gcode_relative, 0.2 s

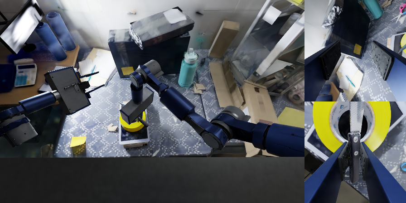R 439 69 119, 4 6 -100, 76 -65 -1, 17. L 531 232 302, 75 -52 -41, -61 -32 -72, 49. Base. Head 0 57. Camera 120 2 776, 54 0 -84, 0 -100 0

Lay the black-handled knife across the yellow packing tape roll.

T1 G91 G1 X-0.3 Y3.2 Z0.2 A0.2 B-0.4 C5.2 S2.8
T2 G91 G1 X0.0 Y0.0 Z0.0 A0.0 B0.0 C0.0 S49.5
